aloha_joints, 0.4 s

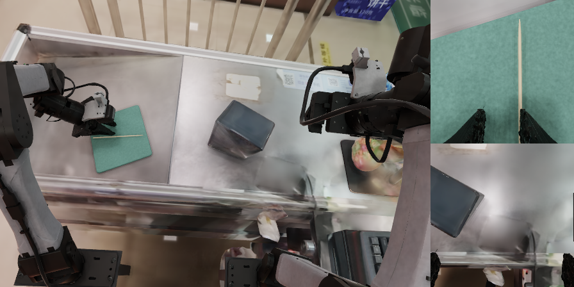R joints -13 77 98 -84 -5 -11, 276 -272 301, 45 0 -89, 0 -100 0, 94. L joints 16 126 78 -53 43 107, 364 218 -3, 6 -69 -72, -100 -6 -2, 28. Camera -3 1 708, 44 -11 -89, 4 -99 14
[0.287, 2.196, 1.362, -0.921, 0.748, 1.868, 0.30, -0.219, 1.350, 1.713, -1.470, -0.089, -0.199, 1.00]

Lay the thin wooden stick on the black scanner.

[0.284, 2.197, 1.358, -0.958, 0.762, 1.865, 0.30, -0.219, 1.350, 1.713, -1.470, -0.089, -0.199, 1.00]
